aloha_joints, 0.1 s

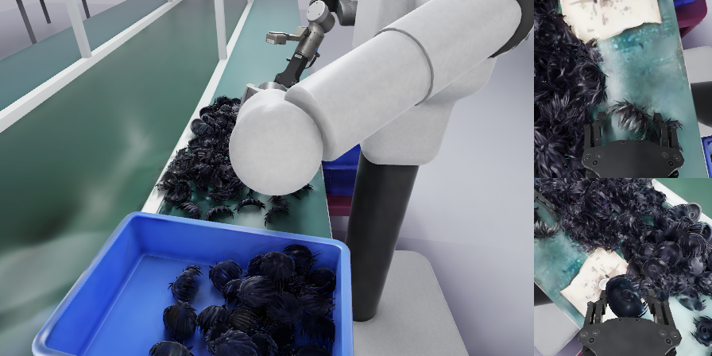R joints -63 44 45 -132 23 35 46, 250 -303 116, 46 41 -79, 68 -74 1, 57. L joints -70 33 107 -113 -45 41 -20, 235 -41 30, -9 -47 -88, -98 20 0, 71. Camera 229 689 537, 5 -81 -58, -100 -5 0
[-1.216, 0.584, 1.860, -1.978, -0.780, 0.719, -0.346, 0.98, -1.098, 0.775, 0.780, -2.311, 0.404, 0.602, 0.805, 0.78]

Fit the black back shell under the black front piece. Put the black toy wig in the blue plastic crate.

[-1.208, 0.578, 1.868, -1.965, -0.773, 0.710, -0.344, 0.99, -1.098, 0.775, 0.780, -2.311, 0.404, 0.602, 0.805, 0.69]
